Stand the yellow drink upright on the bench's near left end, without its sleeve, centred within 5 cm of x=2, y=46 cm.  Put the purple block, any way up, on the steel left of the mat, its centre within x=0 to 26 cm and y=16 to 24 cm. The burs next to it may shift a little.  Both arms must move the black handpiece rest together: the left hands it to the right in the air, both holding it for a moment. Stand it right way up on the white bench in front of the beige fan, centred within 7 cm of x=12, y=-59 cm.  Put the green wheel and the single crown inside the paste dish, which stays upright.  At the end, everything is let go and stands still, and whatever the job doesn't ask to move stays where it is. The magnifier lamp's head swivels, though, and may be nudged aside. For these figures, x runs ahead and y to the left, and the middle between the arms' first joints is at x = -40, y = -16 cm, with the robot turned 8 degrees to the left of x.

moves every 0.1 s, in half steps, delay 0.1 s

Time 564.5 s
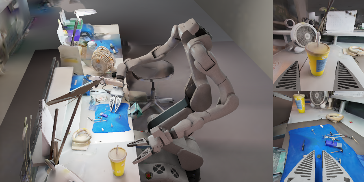C535 R458813628482559421402499522021e551755730 L493789504410535474471498596119e644742567

R500502500 L512494503
L512496503
R500502500 L512496503
L508496501
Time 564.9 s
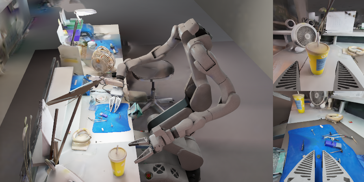C535 R458813628482559421402499522021e551755730 L495788504410535474471498596119e646741568

L504498500
hold
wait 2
R500502500500500500486
R500502500500500500486
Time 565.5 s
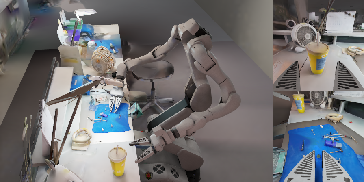C535 R458813628482559421402499522017e551755730 L496788504410535474471498596119e647740568

hold
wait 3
R500494500
R500490500
R501480510
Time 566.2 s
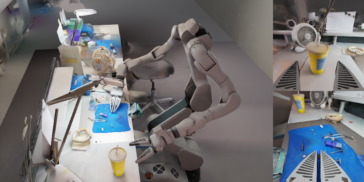C535 R458813627482558421402499522007e551755730 L496788504410534474471498596119e647740568

R502472520
R508466535
R513466546
R510482533
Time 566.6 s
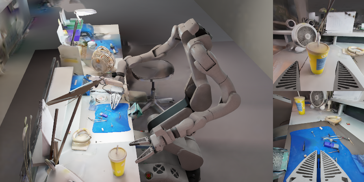C535 R458807632481558421402498522007e552754733 L496788504410534474471498596119e647740568

R509496513
R504498502
R502496500
R502496500
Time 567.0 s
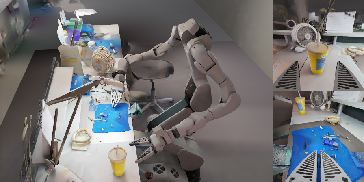C535 R459806635481559421402498522007e553753736 L496788504410534474471498596119e647740568

R502496500
hold
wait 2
R482498520500508500500 L501502528500504498494
R463498540500516500500 L500504558500508496494
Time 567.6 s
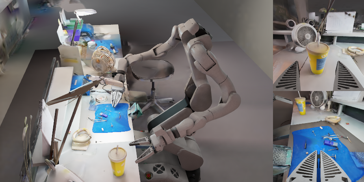C535 R459805635481558421403499523007e553753736 L496787505410534474472498596118e647740568

R456504549500520500500 L500512574501512494488
R458506550500520498500 L502516571501512492488
R458506552502522498500 L502516573501512492488
R472506535502514500500 L503512549501508494488
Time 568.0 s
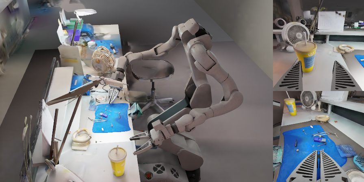C535 R450805645470558424407499536007e555753738 L495788519409537482479497598099e650738569

R474504531500514500500 L499512546498508496488
R461500544500520500500 L493516562498512496488
R456504549500522500500 L488514571498514496488
R475504527500512500500 L491508545498508496488
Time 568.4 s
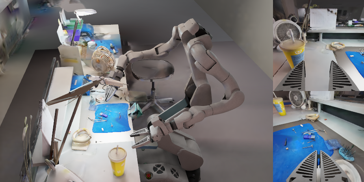C535 R442805654461559429412499547007e556754738 L494790531409539489486497599079e651737570

R474504531500514498500 L487508545498508496488
R461502544500520498500 L482514556498512496488
R456504549500522500500 L475516566498514496488
R473504529500514500500 L483510542498510498488
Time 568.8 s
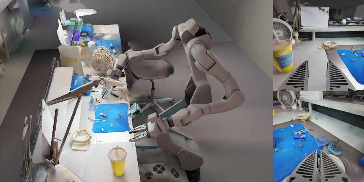C535 R435804662453559434418499557007e557754738 L491792542409541496494497600058e650737568

R479508526500512500500 L477508540498510498488
R470508531498514500500 L470514553498514498488
R468510537498516498500 L463516562498516498490
R479508524500510498500 L476514538496510498495
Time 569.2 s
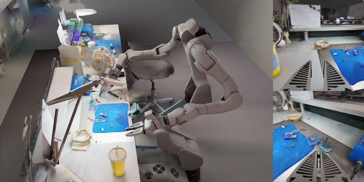C535 R430805668447559438424499565007e557755737 L486793553409541504502497600038e646739565

R487516509 L476512538496508500500
R490526503 L470518551498512498500
R490530499500502502500 L464516556498514498500
R490520499 L474512535498510498500
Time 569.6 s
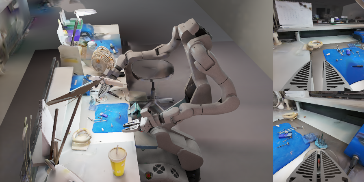C535 R427809671446559440426500567007e557755736 L480795564410542511510497599035e641742562

R494508499 L474512535498510500500
R496502500 L468516551496512498500
R496500500 L463514558496514498500
R496500500 L474510533496508500500
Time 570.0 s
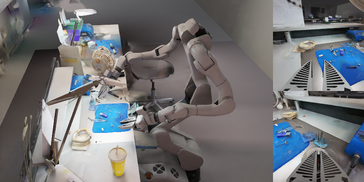C535 R427811671446559440426500567007e557755735 L474797574411542518519497598035e635744559

R496500500 L474512533498508500500
L468514549498512498500
L462514556496514498500
L472512533496510500500
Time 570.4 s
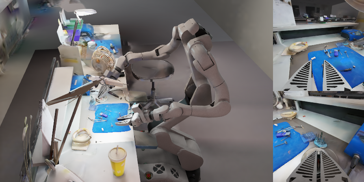C535 R427811670445559440426500567007e557755735 L468799584413543525526497596035e627747557

L472510533498510500500
L468514549498512500500
L462514556496514500500
L472510533496510500500
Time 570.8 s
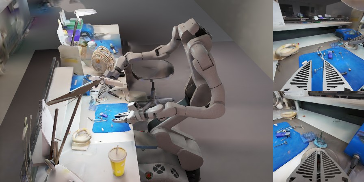C535 R427811670445559440426499567007e557756735 L463801595416543532534497594035e619750556

L470510533496508498500
L468518549496510496500
L462516550496512498500
L470510531496508500500
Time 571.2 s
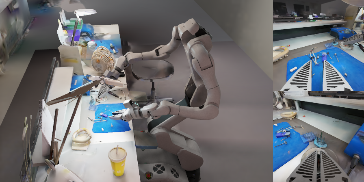C535 R427811670445559440426499567007e557756735 L457803605419544539541496591035e610752555

L475510523494504495500
L479514524495502493500
L478512520495502493500
L482512516494500495500
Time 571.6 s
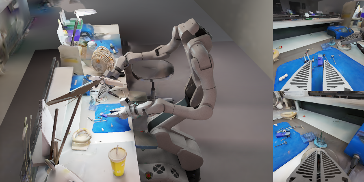C535 R427811670445559440426499567007e557756735 L453804612422547541545496589035e602754556

L485510510494500497500e476510513
L487510507
L491508509496500496500
L493510507
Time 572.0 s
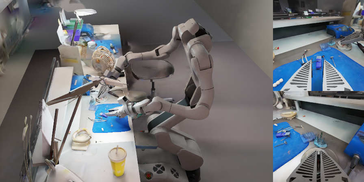C535 R427811670445559440426499567007e557756735 L450806615423549541545497589035e597755557

L492506503
L492506503496500498500
L492510503
L492508499
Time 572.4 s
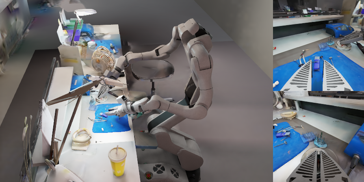C535 R427811670445559440426499567007e557756735 L449806617424550541546497589035e595756558

L496508496
L499508494
L499508494
L499508494
L501508494
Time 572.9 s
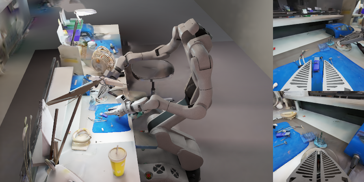C535 R427811670445559440426499567007e557756735 L448806618424551541546497589035e594756558

L500506496
L500504498
hold
hold
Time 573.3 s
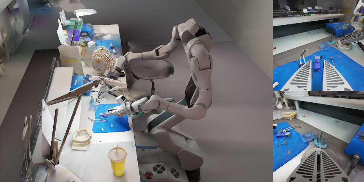C535 R427811670445559440426499567007e557756735 L448807617424551540546498589035e594756558

hold
R500500500500500500514
R500500500500500500514
R500500500500500500509
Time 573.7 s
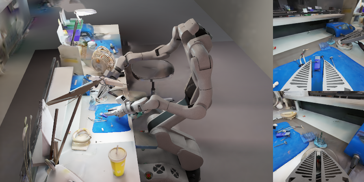C535 R427811670445559440426499567015e557756735 L449807617424551540546498589035e594756558

hold
hold
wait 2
R502490500 L492512503
R502482502 L483522506500502498500
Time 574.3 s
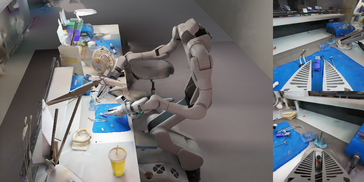C535 R427811670445559440426499567020e557755735 L448808617424552540546498589035e593756559

R503480506 L479518506
R506490505 L485504504
R506492503 L491500507
R506488505 L491502507
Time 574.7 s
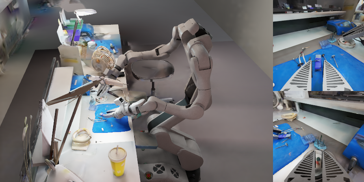C535 R427808671445558441426499567020e557755735 L446812618425553540546498589035e590756559

R506486505 L491502507
R508488503 L493500505
R508490503 L493500505
R508490503 L493500505
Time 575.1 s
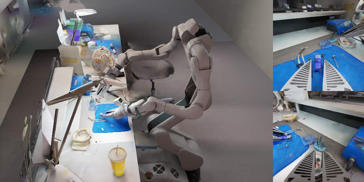C535 R427805671445558441426498567020e557755736 L445813618425553540546498589035e589756560

R508496501 L496502504
R506500501 L496502504
R506502501 L498500504
R506502501 L498496504
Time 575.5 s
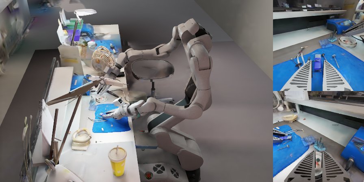C535 R427804671445558441426498567020e557755737 L444814619425553540546497589035e588756560

R506502501 L498496502
R506500501 L498496502
L498496502
hold
hold
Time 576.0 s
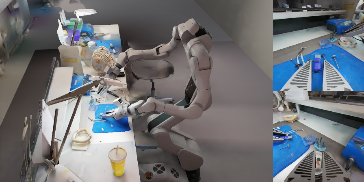C535 R428804671445559441426499567020e557755737 L444814619425552540546498589035e588756560

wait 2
L500500500500502500479
L500500500500502500479
L500500498500500500492
L500500500500500500494
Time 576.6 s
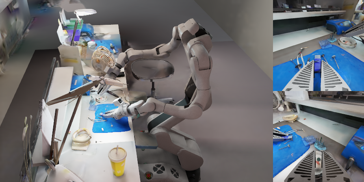C535 R428804671445559440426499567020e557755737 L444814619425552541547498588021e588756560

L500500500500500500494
L500500500500500500494
L500500500500500500504
hold
R507502491 L500496500495500491500
R516502482502500498500 L498492502490500485500
R527502471504500496500 L508486501490500483500
R534504462504498496500 L518484498492500485500
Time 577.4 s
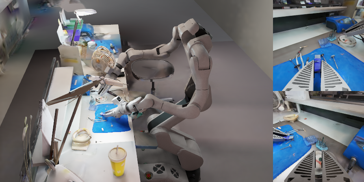C535 R430804670446560441426499567020e558755737 L445813620429559539547498588021e585756560

R537506460504496496500 L532486500495500493500
R536506462504498496500 L540490502
R534504464504498498500 L543480495505500509500
R536506462504498498500 L542464489512500517500
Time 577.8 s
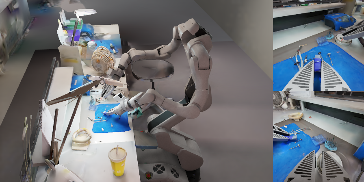C535 R437804662448563442425500566020e560756736 L450809619431562537547499588021e586755559

R532506467506498497500 L534472470510496515500
R527504471 L528490447507494507500
R519500476 L519496440506494505500
R519502476504500498500 L515500439504492502500
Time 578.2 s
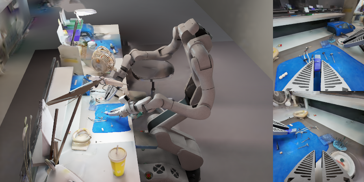C535 R443805656450565443424499565020e562757734 L455804610424553538543499590021e600754556

R523504476 L515506435502492500500
R517498476504498500500 L514506431502492498500
R510500485 L509506457
R512500485502500500500 L509506459500494498500
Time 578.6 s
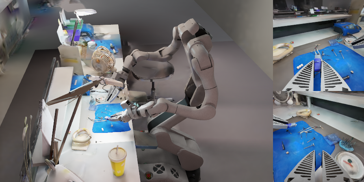C535 R448805651452567443423499564020e562758732 L457804597421552534538498592021e607752554

R514500481504500498500 L509502441500492500500
R521502474 L510502429502490500500
R508498485 L509506457
R510498483502500500500 L507508458502496498500
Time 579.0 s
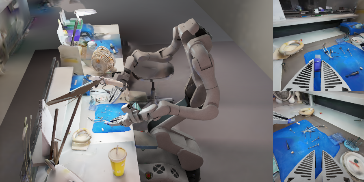C535 R452806647453568444423500564020e563759730 L458804585419552529533499594021e610751553

R518504480504500498500 L506506442502494500500
R521500476 L506508430500492500500
R521498470504498500500 L505524440500494498500
R530502465504498498500e494502485 L500534444
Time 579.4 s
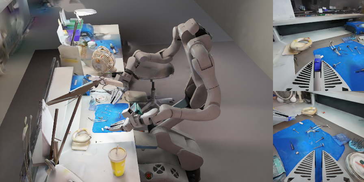C535 R456806643455570445423499563020e563760728 L459806573418552525529499596021e612749552

R530498463504498498500 L495540453
R528496463504498498500 L493538459
R517496474 L494522477
R513496477502498498500 L497508492
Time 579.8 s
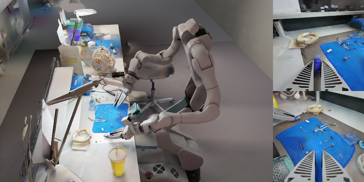C535 R463807636457573446422499562020e563761725 L458814565418552525528498596021e611749551

R515498477
R515494477504500500500
R508496487
R503496488
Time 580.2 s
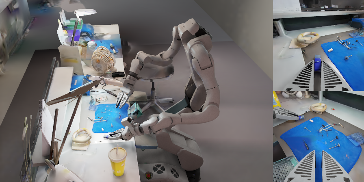C535 R467807632459574447421500561020e563761721 L458814564418552525528498596021e611749551

R503498488
R506498487502500500500e490498499
R505500491e488496503
R500500496
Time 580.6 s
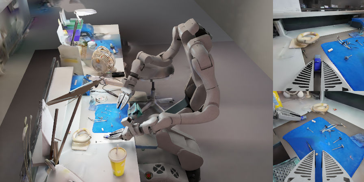C535 R469807630459575447421500561020e563762720 L458814564418552525528498596021e611749551

R505502494
R507500491502498500500
R507500489
R501498494
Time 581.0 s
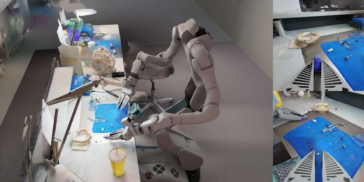C535 R470807629459575448421499561020e562761720 L458814564418552525528498596021e610749551

Re489496505
Re489496505
R492498499
R494498497
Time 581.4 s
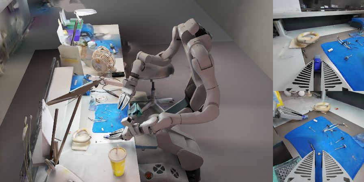C535 R471807629460576448420499561020e561761721 L458814564418552525528498596021e610749551

R494498497
R494498497
R496498500
hold
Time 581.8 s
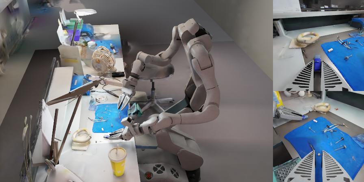C535 R470807628459575448420499561020e561761721 L458814564418552525528498596021e610749551

hold
hold
L500500500500498500514
L500500500500498500514
L500500500502498500510
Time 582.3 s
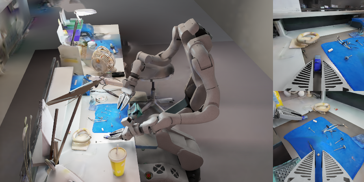C535 R470807628459575448421499561020e561761721 L458814564418552525528498596028e611749551

hold
hold
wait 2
R497516494 L506480497
R491532489 L513460495
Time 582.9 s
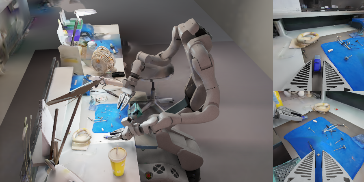C535 R470807628459575448420499561020e561761721 L458813564418552524527498596033e611749551

R491530495 L521456496
R492518501 L527466497
R496512502 L526474501
R498510504e489494513 L520482502
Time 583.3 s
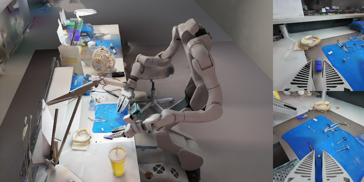C535 R469811626459575448420499561020e561761721 L462806562418552524526498596033e616747550

R498508504e486494515 L518486502
R495506508 L516488502
R500506504 L514488504
R502506502 L512490503
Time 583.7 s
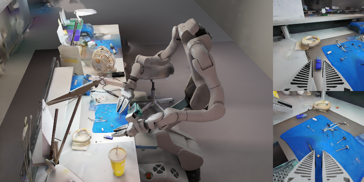C535 R468812626459575448421498561020e560760723 L465804561418552524526498596033e619745550

R502506502 L510490503
R502506502e489492513 L510492503
R502506502e486492517 L510492503
R493504505 L506494505
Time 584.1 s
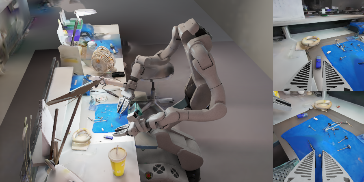C535 R469813626459575448420499561020e559760724 L467802561418552524526498596033e621745550

R502506500 L501496506
R502504498 L499496506
Re491494509 L499496506
R502504500e491494509 L499496506
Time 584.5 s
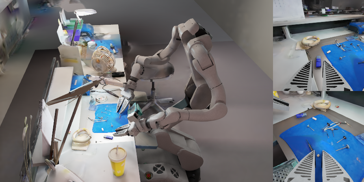C535 R468813626459575448420499561020e558760725 L467802561418552524526498596033e621744550

L500496504
hold
hold
hold
